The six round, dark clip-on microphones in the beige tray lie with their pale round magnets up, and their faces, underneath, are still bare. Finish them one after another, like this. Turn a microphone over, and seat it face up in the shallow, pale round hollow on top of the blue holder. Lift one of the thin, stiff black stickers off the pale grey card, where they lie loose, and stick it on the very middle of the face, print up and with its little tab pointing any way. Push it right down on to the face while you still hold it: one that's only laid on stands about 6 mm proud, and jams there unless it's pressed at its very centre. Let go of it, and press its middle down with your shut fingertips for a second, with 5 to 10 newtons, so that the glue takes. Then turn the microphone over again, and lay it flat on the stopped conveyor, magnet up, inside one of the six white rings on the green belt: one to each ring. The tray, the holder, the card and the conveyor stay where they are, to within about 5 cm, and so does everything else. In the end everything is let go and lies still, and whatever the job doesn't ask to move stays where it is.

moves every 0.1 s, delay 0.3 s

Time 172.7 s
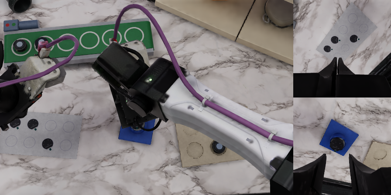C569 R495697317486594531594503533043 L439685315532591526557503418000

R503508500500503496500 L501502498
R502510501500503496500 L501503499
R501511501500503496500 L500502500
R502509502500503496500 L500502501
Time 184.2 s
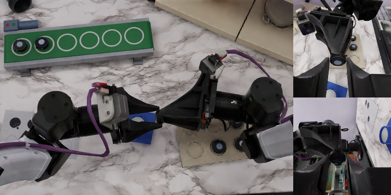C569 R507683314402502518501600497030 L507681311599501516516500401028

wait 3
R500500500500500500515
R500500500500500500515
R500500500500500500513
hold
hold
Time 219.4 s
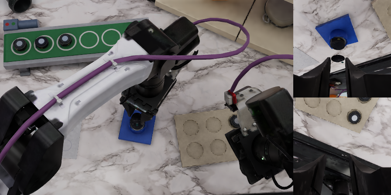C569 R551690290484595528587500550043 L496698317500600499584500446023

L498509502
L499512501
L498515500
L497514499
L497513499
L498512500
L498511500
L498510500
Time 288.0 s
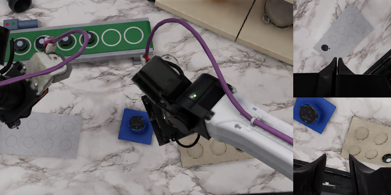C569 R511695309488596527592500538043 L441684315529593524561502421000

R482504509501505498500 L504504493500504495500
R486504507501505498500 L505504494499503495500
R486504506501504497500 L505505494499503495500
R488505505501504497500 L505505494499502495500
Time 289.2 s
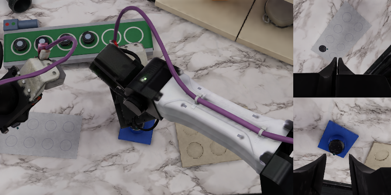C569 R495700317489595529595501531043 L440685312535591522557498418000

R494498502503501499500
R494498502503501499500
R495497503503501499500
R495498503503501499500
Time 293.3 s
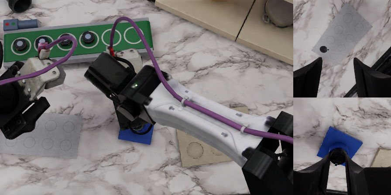C569 R493707318492595531596498530028 L440685313535591523557499418054

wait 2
R499494500 L503499499501501499500
R498489501 L507499499501502497500
R498482501499500504490 L514498498503503494500
R499475501498500508490 L520499498503504490500
R499471500496501515490 L531498497505505485500
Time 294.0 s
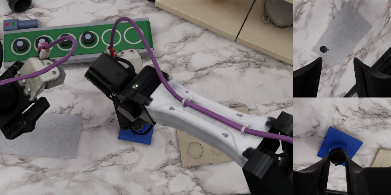C569 R493707318492595531596499529028 L440685313535591523557499418055

R501468500496501522490 L538496499506506481500
R501468500496501526490 L544495499507507478500
R497469501497501529490 L546493500508508476500
R491470503497500531490 L547492501508508475500
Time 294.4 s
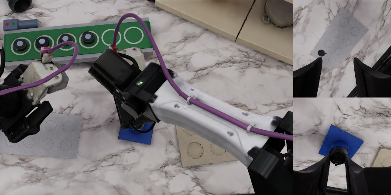C569 R494705317487595528596505529028 L444685312540588525554499416055

R489472502497500532490 L548491502508508475500
R490472503497500533490 L549489503508508475500
R490470503498501533490 L549489503509508475500
R490468503498501534490 L548488503509508475500
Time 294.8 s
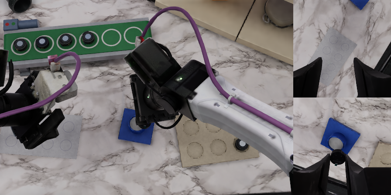C569 R498700316467592523593528524028 L454685310556578527548496412055

R489467503498501534490 L548487503509508474500
R490466503498500535490 L548485504510508474500
R491467503498500535490 L548484504510509474500
R493466502499500535490 L547482504511509474500
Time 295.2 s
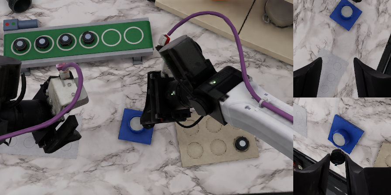C569 R500698316448584519585549518028 L464685309570566528542493410055

R493465502499499535490 L547480505511509474500
R494464502500499535490 L546481505511509474500
R495463502500499535490 L546482505511509475500
R497463501500499535490 L545482505511509475500
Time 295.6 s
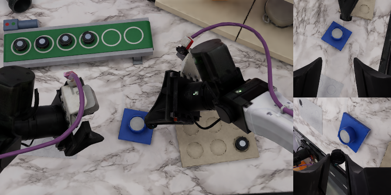C569 R503696315427566517568573509028 L478685309584547527534492406055

R499463501501499535490 L545480505512509475500
R496464503503498527490 L533478505511507479500
R498468503503497527490 L529477505511506481500
R499473502502497526490 L525476504511505482500
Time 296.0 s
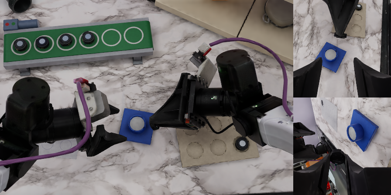C569 R504694314413545517546589501028 L490686309593529523526492404055

R501480500501497522490 L521481503510505485500
R504481499499498523490 L519487500507505487500
R504475500502499525490 L516487500507504488500
R503477500503498521490 L512487500507504490500
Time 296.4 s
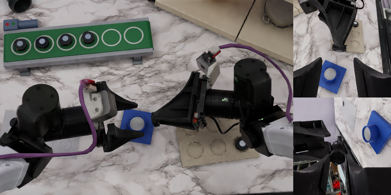C569 R505689314405525518525597499028 L498683311597514520521495402055

R502480500503498515490 L512490499505503493500
R500477501506498510490 L510490500504502495500
R499479502507498507490 L512492500504502496500
R499487502505498504490 L510495502503501497500
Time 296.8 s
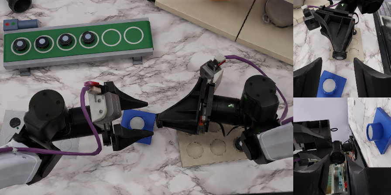C569 R507689313402510519508599492028 L502683311598505518518497402055

R500492502503498502490 L511495505502500498500
R500495502 L511493507503499497500
R500497503 L510491508503499497500
R499498504 L508493509503498497500
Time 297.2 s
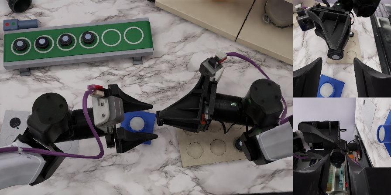C569 R507685313402502518502600497028 L504682309599504515515497401055

R498498504 L506493509502498498500
R499499504 L505492509503498497500
R499501502 L505492508503499497500
R500502501 L505492508503499498500
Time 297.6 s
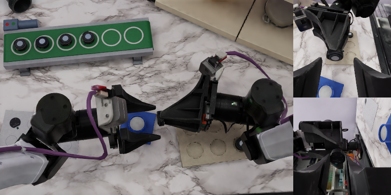C569 R507684313401501517501600497028 L505683309599504515515497401055

R500502500 L504493507502499498500
L503494505
L501498502
hold
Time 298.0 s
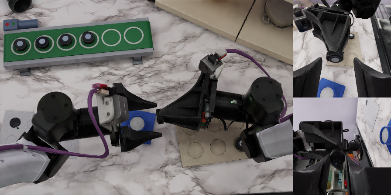C569 R507683314401501517501600498028 L506682310599502516516499401055

hold
hold
hold
L500500500500500500460
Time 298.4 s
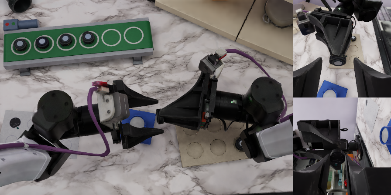C569 R507683314401501517501600498028 L507680311599501516516499401055

L500500500500500500460
L500500500500500500460
L500500499500500500471
L500500499500500500471
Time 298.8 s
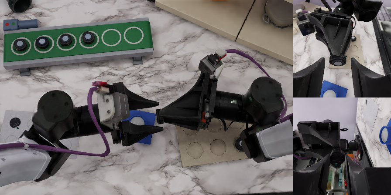C569 R507684314401501517501600498028 L507680311599501516516499401037

L500500499500500500471
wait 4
R500501500500500500517
R500501500500500500517
R500501500500500500514
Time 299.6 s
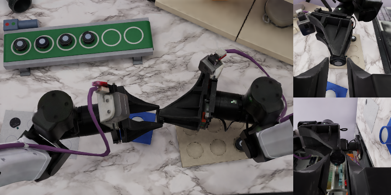C569 R507684314401501517501600498028 L507680311599501516516499401030

hold
hold
hold
hold
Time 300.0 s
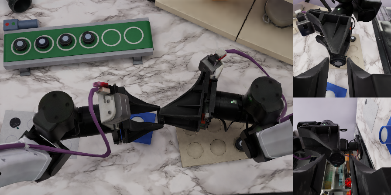C569 R507684314401501517501600498044 L507680311599501516516499401030

R504500501
R509499501
R520499502502499496500 L494501504499499501490
R530499502504498491500 L490502509
R536499499506496484500 L485503518494494506490
R537495495508494479500 L482504526489489511490
R535498492508492476500 L483504529486486515490
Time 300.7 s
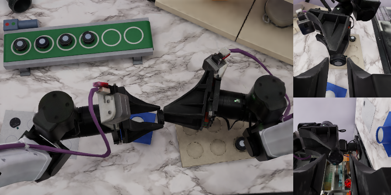C569 R510685315402503519503600497044 L507680311599501517517499401030

R534507487505491473500 L484502533485484516490
R536515482502491471500 L482509535483482519490
R539514477503490469500 L479519535480481521490
R540510476505490467500 L478521535479481521490
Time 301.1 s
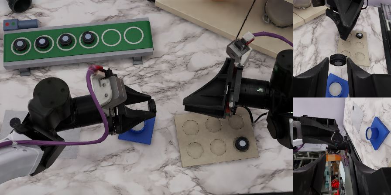C569 R520682319403516520518598509044 L503679318596509526526493404030

R540507474507490466500 L477518534480481521490
R538507471506490466500 L478517533481481521490
R534509470505491468500 L478520533480481521490
R531510472504492470500 L477525531478481522490
